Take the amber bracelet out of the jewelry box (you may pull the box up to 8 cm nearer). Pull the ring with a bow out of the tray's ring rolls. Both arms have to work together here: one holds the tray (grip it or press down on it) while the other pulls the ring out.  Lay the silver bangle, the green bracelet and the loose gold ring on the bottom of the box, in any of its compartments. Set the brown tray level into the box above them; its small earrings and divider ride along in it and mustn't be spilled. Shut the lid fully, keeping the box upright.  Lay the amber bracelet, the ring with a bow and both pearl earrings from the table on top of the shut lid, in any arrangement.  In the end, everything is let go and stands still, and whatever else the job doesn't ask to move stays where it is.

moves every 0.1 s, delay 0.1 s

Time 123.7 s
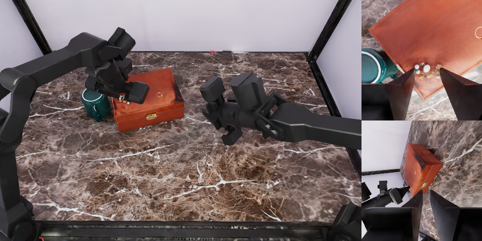C554 R511639361439556556542583463011 L452654384508597521594500467038

L500508500
L500504500
hold
L500500500500500500514
L500500500500500500514
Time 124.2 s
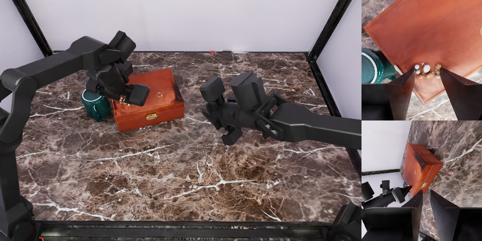C554 R511639361439556556542583463011 L452657384508597521594500467043

L500500500500500500509
hold
hold
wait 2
L500494500
L500488500
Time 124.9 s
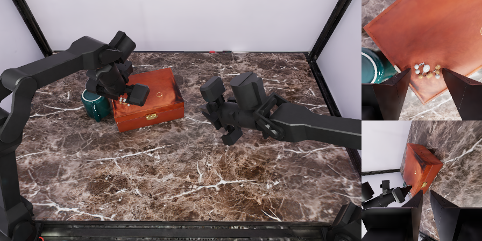C554 R511639361439556556542583463011 L452656384508597521594500467052

L500487500
L500487500
L500486500
L500487500
L500494499
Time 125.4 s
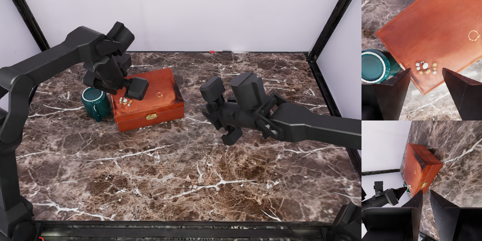C554 R511639361439556556542583463011 L452649384508597522594500467052

hold
hold
hold
L500501498
L501503490499502500500
L502506480498504501500
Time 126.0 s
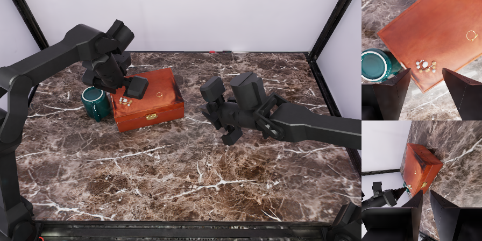C554 R511639361439556556542583463011 L452649382508597521594500466052

L503509469497506502500
L503511461496507502500
L501515454495508502500
L497517449495509502500
L494520445494510503500
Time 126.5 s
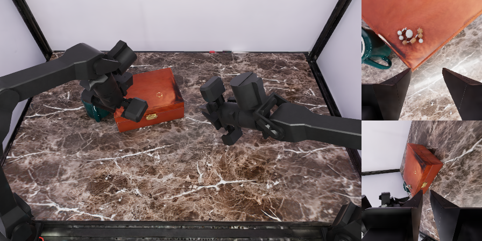C554 R511639361439556556542583463011 L452655362506599513589500455052

L490521444494511503500
L486523444495510503500
L484523446495510503500
L482523451495509503500
L482520457496508503500
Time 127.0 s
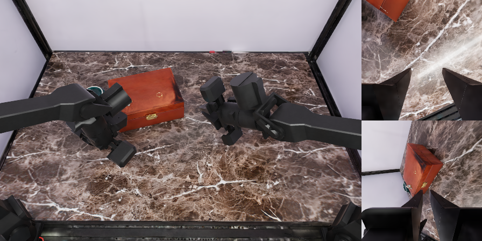C554 R511639361439556556542583463011 L445665335503600503580500440052

L483517465497506503500
L487513475498505502500
L492508485499503501500
L497504494
hold
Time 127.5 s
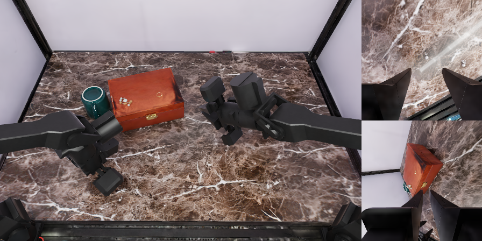C554 R511639361439556556542583463011 L439670324500600500575500434052

hold
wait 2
L501503501499498500495
L502505502499495500495
L503506503500494500492
L503506503501494500492
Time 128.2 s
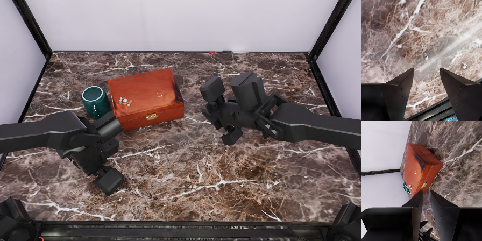C554 R511639361439556556542583463011 L440672324500600500578500438045

L502507503500495500492
L502507503500494499492
L503507503500494500492
L503507503500494500492
L502507503500496500500
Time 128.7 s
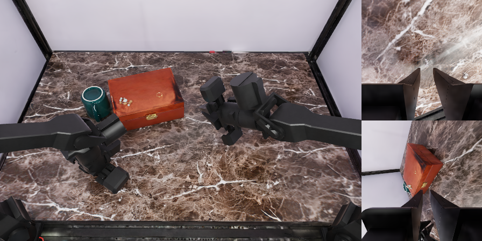C554 R511639361439556556542583463011 L441675325500600500583500445023

L501507502500497500495
L501508501500498500505
L501509500
L500505500
L500502500
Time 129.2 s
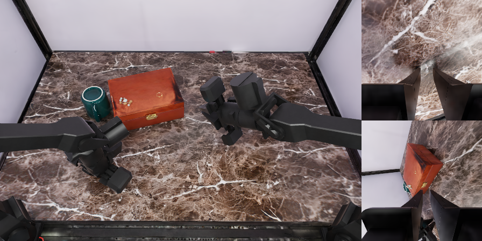C554 R511639361439556556542583462011 L441679326500600500585500448020

L500500500500500500495
L500500501500500500495
L500500500500500500493
L500500500500500500495
L500500500500500500494
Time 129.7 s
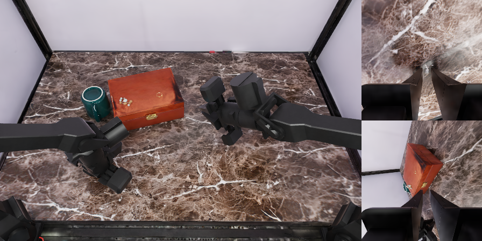C554 R511639361439556556542583462011 L441679326500600500586500448004

L500500500500500500496
L500500501500500500495
hold
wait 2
L500494500500500500506
L500488500
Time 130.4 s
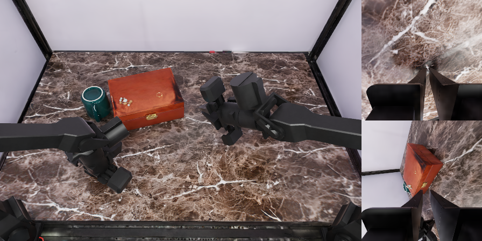C554 R511639361439556556542583462011 L442679326500600500586500448003

L500485500
L500487499
L500486500
L500486500
L501485500
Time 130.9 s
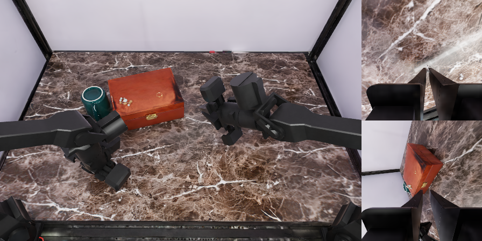C554 R511639361439556556542583462011 L441671326500600500586500448003

L500487500
L500493500
L500498500
hold
hold
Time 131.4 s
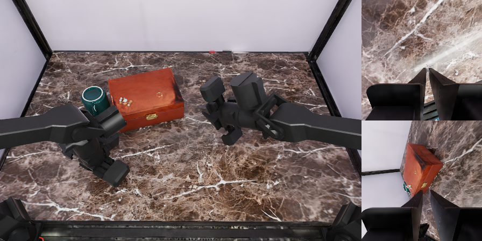C554 R511639361439556556542583462011 L441668326500600500586500448003

hold
L501499502
L505495508501499499500
L511491516502498498500
L516487525502497498500
L519485532502496498500
L521483539503495497500
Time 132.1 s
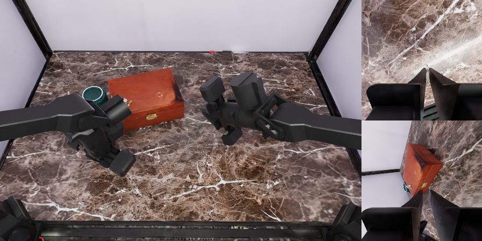C554 R511639361439556556542583462011 L448664336503600503587499451003

L522482545504495496500
L521481549504494496500
L520481552504494496500
L517483553505494496500
L514485553505494497500
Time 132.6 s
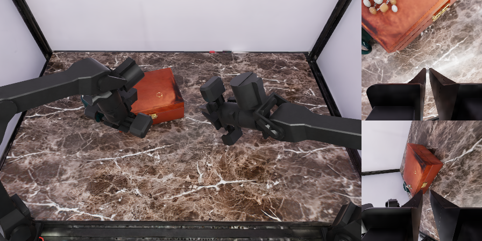C554 R511639361439556556542583462011 L458656358508599510591496460003

L511487552505494497500
L508489549504494497500
L505491545504494497500
L502493540504495497500
L500495534503496498500
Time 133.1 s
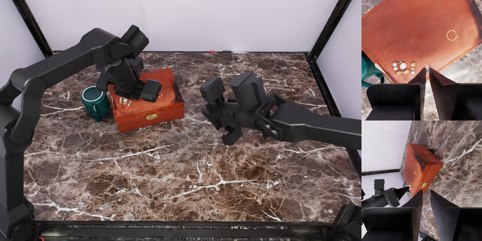C554 R511639361439556556542583462011 L463651382513598518595494469003

L499496528503496498500
L499497520502497499500
L499498511
L499500504
hold
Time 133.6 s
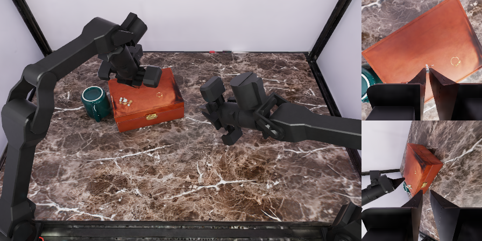C554 R511639361439556556542583462011 L463649393514597522596492473003

hold
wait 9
L501506500
L500512501
L500513501
L500508500
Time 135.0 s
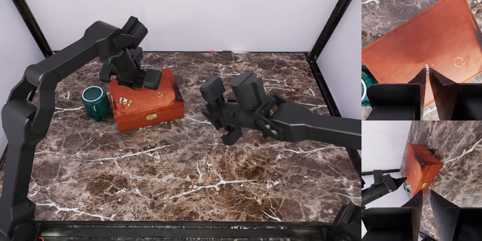C554 R511639361439556556542583462011 L463653393513597522596493473003

L501507500
L500508501
L500508500
L500504500
hold
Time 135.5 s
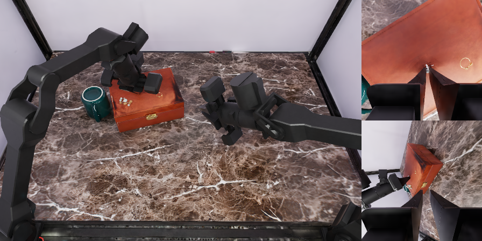C554 R511639361439556556542583462011 L463657393514597522596493473003

L500499500500500499514
L500499500501500499512
L500499500501500500507
hold
hold
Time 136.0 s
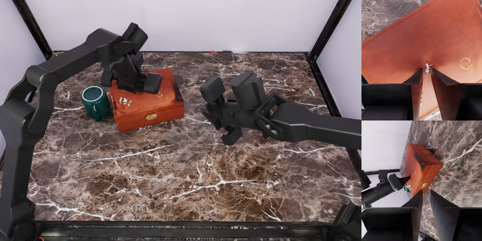C554 R511639361439556556542583462011 L463656393514596523596492473013

hold
hold
L500494500
L500488500
L500486500
L500487500
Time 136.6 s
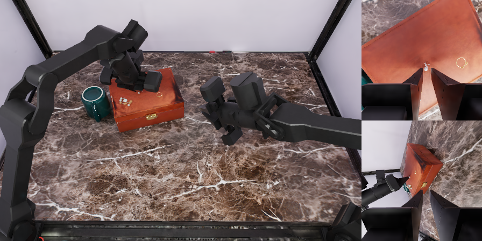C554 R511639361439556556542583462011 L463653393514596523596492473013

L500487499
L500487499
L500492500
L499498500
hold
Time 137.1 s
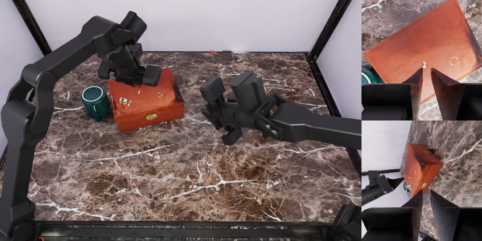C554 R511639361439556556542583462011 L463648393514596523596492473013

hold
hold
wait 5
L501501498
L505503493499501500500
L509504484498502500500
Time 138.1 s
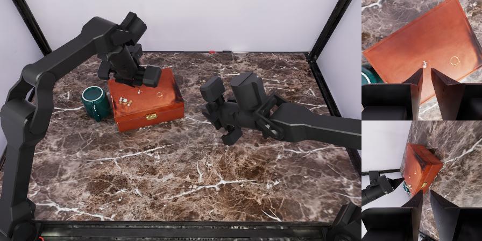C554 R511639361439556556542583462011 L463649392514597522596492473013

L513506475497503501500
L515508467496503501500
L515510460496504501500
L515512453496504501500
L513515447496505502500
